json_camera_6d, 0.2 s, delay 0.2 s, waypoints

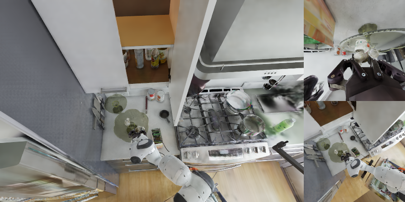R -112 230 1325, -3 -41 91, -100 3 -2, 48. Camera 1407, 0 -54 -84
{"arm": {"position": [-0.112, 0.230, 1.325], "rotation": [0.017, 0.910, 0.413, -0.999, 0.028, -0.019], "gripper": 0.048}}

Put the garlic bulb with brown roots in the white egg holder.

{"arm": {"position": [-0.110, 0.229, 1.325], "rotation": [0.020, 0.907, 0.421, -0.999, 0.030, -0.016], "gripper": 0.072}}
